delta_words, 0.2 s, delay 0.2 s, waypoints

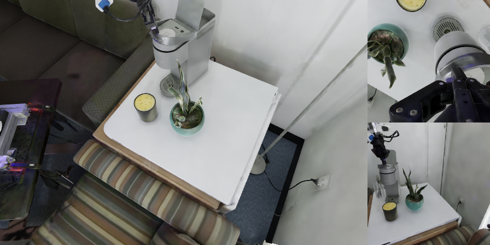R -91 422 537, 17 98 4, -20 0 98, 0. Camera 778, 0 89 45, 100 0 0

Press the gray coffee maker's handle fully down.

R left 6 down 20 near 3 tipleft 1
